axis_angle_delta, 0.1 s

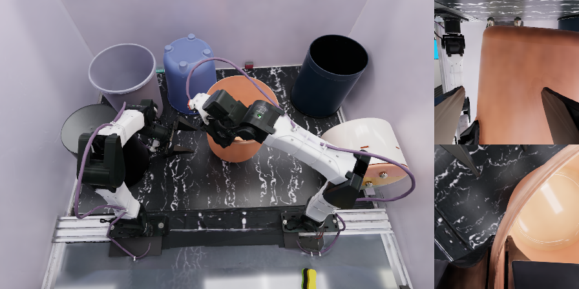R 215 20 268, 40 45 -80, 81 -58 8, 7. L 275 115 147, -11 -81 -57, 99 -13 -1, 87. Camera -160 20 937, 47 0 -88, -2 -100 -1

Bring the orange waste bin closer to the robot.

right position: -1.5 1.6 -1.2; rotation: -0.14 -0.31 -0.94 3.5; gripper: 0.0
left position: 0.0 0.0 0.0; gripper: 8.6
